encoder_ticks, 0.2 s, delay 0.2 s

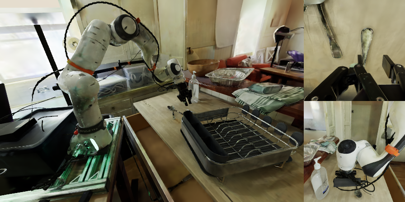R joints 44 40 -15 -104 -27 140 114, 599 261 60, 22 -36 -91, 87 49 2, 38. Camera 286 -556 514, 5 90 -43, 99 -10 -11
2543,2504,1877,870,1743,3643,3341,38

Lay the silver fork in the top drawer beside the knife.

2573,2515,1863,879,1725,3612,3369,38
